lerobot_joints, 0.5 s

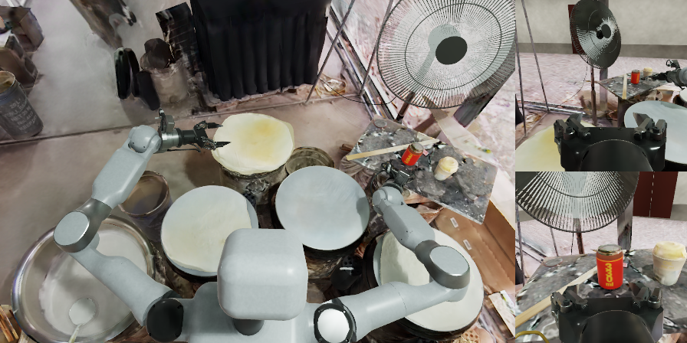R joints -143 -20 87 81 113 9 36, 681 -619 885, 80 -48 -36, -53 -85 -5, 86. L joints 138 35 -113 -75 -82 18 48, 649 126 1095, 40 -85 -34, -90 -43 0, 87. Camera -127 -36 2014, 55 3 -83, 4 -100 -1
{"right_j1.pos": -142.8, "right_j2.pos": -20.5, "right_j3.pos": 87.4, "right_j4.pos": 80.8, "right_j5.pos": 113.2, "right_j6.pos": 8.8, "right_j7.pos": 36.0, "right_grip.pos": 98, "left_j1.pos": 137.6, "left_j2.pos": 34.8, "left_j3.pos": -112.8, "left_j4.pos": -75.2, "left_j5.pos": -81.9, "left_j6.pos": 18.3, "left_j7.pos": 48.1, "left_grip.pos": 99}

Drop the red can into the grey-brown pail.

{"right_j1.pos": -142.2, "right_j2.pos": -17.7, "right_j3.pos": 86.2, "right_j4.pos": 80.2, "right_j5.pos": 109.7, "right_j6.pos": 7.5, "right_j7.pos": 31.1, "right_grip.pos": 98, "left_j1.pos": 137.6, "left_j2.pos": 34.8, "left_j3.pos": -112.8, "left_j4.pos": -75.2, "left_j5.pos": -81.9, "left_j6.pos": 18.3, "left_j7.pos": 48.1, "left_grip.pos": 100}
